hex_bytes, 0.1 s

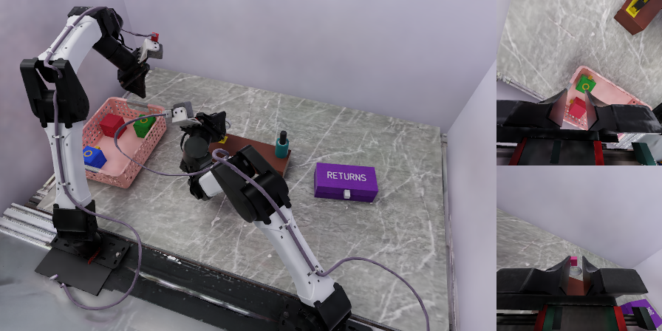R -91 640 697, 21 -24 95, 81 -51 -31, 24. L -326 638 810, 53 84 12, 23 0 -97, 39. Camera 799, 0 78 62, 100 1 0

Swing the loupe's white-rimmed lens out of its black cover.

800800800800800800BB98008008008008008008CC
